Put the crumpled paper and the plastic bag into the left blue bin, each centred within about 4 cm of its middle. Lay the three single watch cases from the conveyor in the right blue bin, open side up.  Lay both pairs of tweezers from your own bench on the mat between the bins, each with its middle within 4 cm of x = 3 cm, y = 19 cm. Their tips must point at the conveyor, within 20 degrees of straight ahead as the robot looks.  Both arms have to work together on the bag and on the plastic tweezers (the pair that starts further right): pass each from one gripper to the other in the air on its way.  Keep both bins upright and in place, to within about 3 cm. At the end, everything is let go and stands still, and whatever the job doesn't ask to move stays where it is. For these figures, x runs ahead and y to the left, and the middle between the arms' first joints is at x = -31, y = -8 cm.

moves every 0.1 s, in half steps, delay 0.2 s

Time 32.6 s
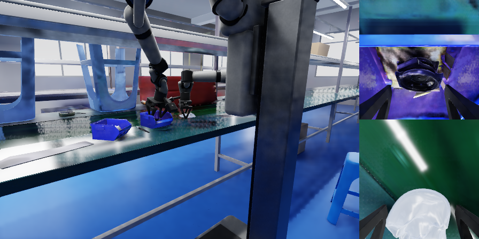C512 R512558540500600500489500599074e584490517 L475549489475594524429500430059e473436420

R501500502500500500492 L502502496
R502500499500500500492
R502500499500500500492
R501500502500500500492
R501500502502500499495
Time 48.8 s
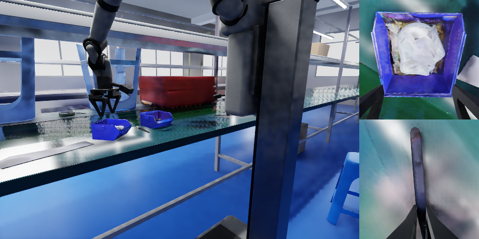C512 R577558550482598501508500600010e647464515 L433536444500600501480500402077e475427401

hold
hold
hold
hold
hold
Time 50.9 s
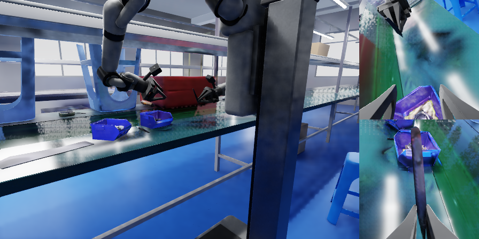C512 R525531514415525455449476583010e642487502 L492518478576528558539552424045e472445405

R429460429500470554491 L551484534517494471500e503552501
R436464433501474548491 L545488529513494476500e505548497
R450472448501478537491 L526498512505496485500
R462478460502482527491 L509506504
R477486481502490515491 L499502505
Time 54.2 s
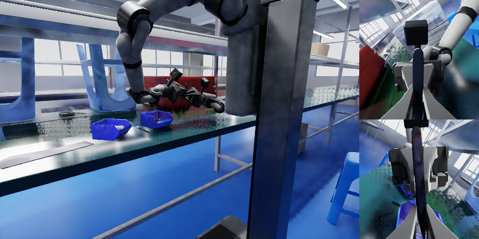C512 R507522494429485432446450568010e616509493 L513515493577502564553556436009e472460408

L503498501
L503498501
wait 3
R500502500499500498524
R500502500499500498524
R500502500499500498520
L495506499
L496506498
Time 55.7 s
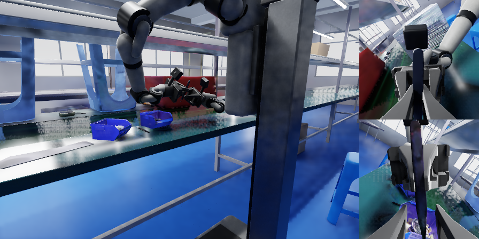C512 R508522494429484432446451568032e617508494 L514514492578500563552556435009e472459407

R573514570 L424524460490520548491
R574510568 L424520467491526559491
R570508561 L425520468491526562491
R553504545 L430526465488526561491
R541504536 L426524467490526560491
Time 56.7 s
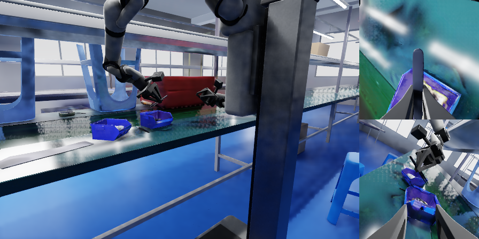C512 R528524512429484431445451568032e625501501 L481529472560577523466550420009e471440405

R502500511 L435518469490528560491
R501498509 L437516470489528558492
L441518468489528556491
L451536476493522546491
L463554481493518535491
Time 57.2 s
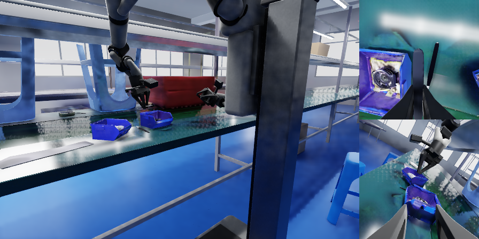C512 R529524512429485431445451567032e625500503 L464535464516599504428514432009e472435403

L487572487496510516491
Re498490513 L510584497
Re498490513 L510576501
L503564498
L501542502
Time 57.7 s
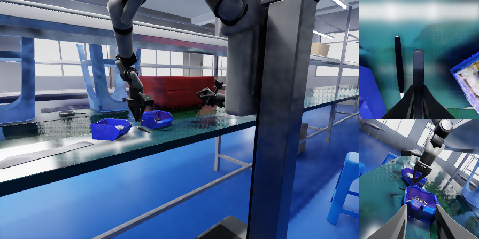C512 R529524512429485431445451568032e625499504 L460551461500600500422500437009e471440404

L500528504
L498512504500498500514
L495504503500498500513
L495500503500500500511
L497500502
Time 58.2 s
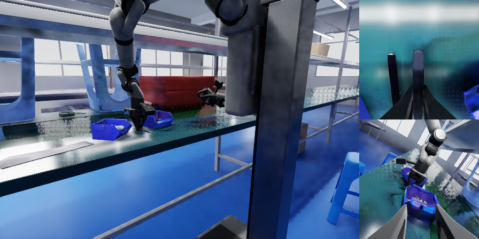C512 R529524513429485431445450568032e625499505 L460557461500600500422500437020e471445406

hold
hold
hold
hold
hold
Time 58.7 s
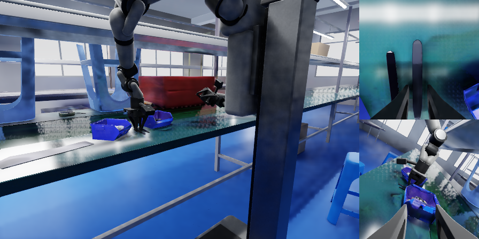C512 R529524513429485431445451568032e625498505 L460557461500600500422500437020e471444406

hold
L500480500
L500458500
L499432503
L501418502
L502418499
L502422496
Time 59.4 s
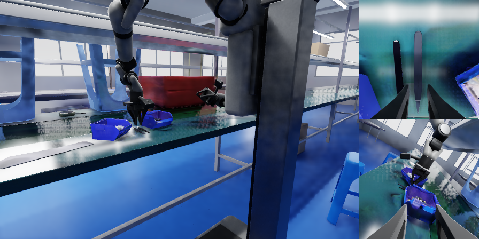C512 R529524513429485431445451568032e625498505 L459545462501600500422501437020e472438404

L504440495
L505456497
L507478496
L508492498
L510498497
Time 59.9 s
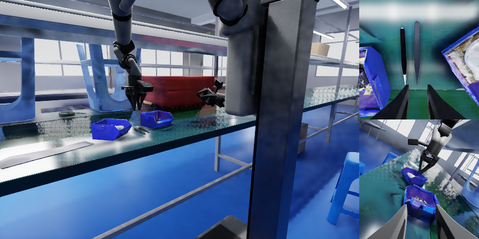C512 R529524513429485431445451568032e625498505 L458534462500600501422500437020e473431401

L511498498
L510498497
L510498497
L506500499
hold
hold
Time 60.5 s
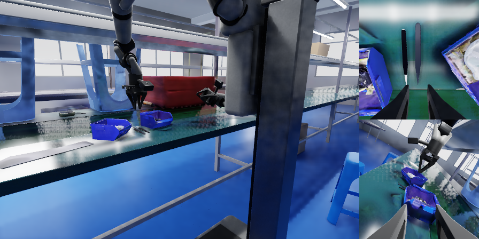C512 R529524513429485431445451568032e625498505 L459534462500600500422500437020e473431400

hold
hold
hold
hold
hold
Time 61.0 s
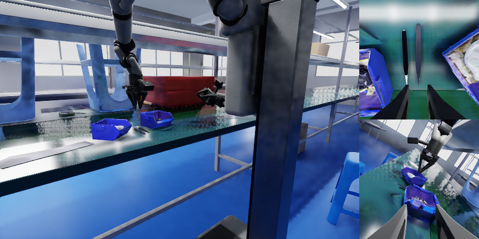C512 R529524513429485431445451568032e625498505 L460534462500600500422501437020e473430400

hold
hold
hold
hold
hold
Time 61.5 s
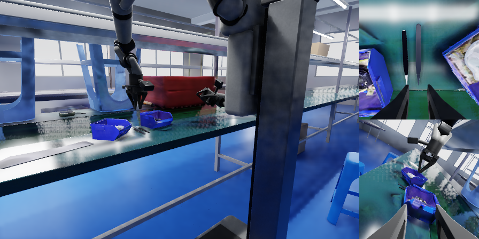C512 R529524513429485431445451568032e625498505 L460534462500600500422501437020e473430400

hold
hold
hold
hold
hold
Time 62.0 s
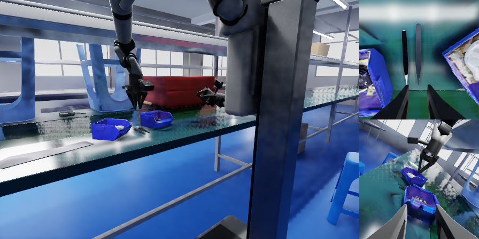C512 R529524513429485431445451568032e625498505 L460534462500600500422501437020e473430400

done
